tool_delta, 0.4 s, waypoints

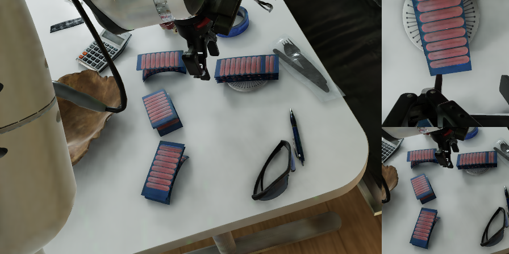R -127 651 648, 4 100 -1, -32 0 -95, 70. Camera 717, -21 78 59, 97 25 0

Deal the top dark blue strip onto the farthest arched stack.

R504481511500496480499
